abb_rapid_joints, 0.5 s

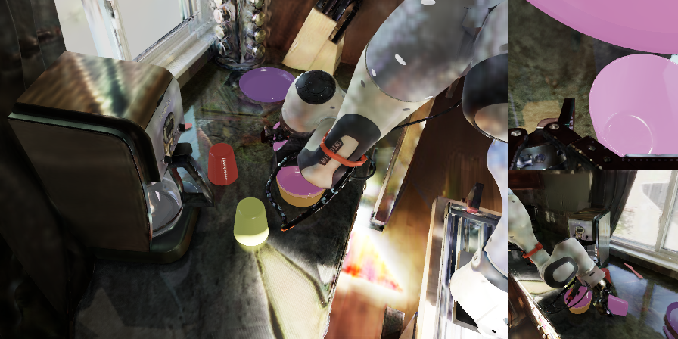R joints 59 31 -68 -147 6 180 53, 511 -188 30, 27 -48 -84, 87 50 0, 88. Camera 279 547 684, 29 -65 -70, -91 -41 0
MoveAbsJ [59.2,31.1,-68.2,-147.2,6.4,179.6,52.5], vmax, fine, tool0;
g_MoveTo 87.8;

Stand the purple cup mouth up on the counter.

MoveAbsJ [58.7,30.7,-68.0,-147.1,6.5,179.4,51.8], vmax, fine, tool0;
g_MoveTo 87.7;
